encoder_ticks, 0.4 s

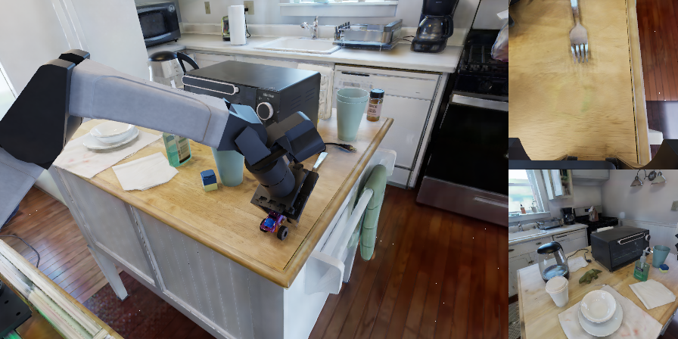R joints -46 138 114 -39 -23 -37, 405 -361 13, 56 -3 -83, -6 -100 0, 53. Camera 7 -555 423, 70 46 -54, 52 -85 -5
1525,3617,3345,1600,1790,1626,53

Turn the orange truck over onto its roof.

1501,3563,3254,1627,1786,1602,48
